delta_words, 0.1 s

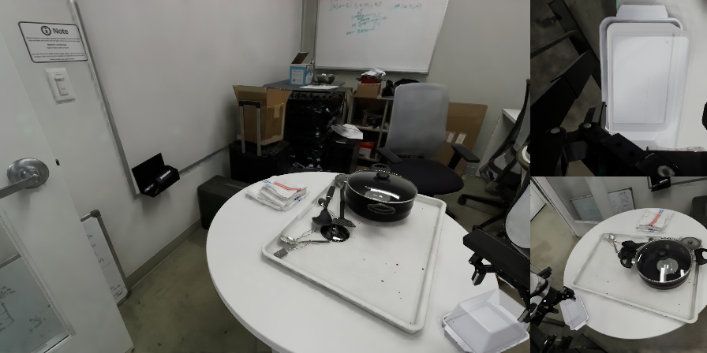R 494 497 364, 0 100 1, -30 0 95, 88. Camera 593, 0 46 89, 100 1 0

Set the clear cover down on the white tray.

R left 2 down 15 near 3 tipaway 0
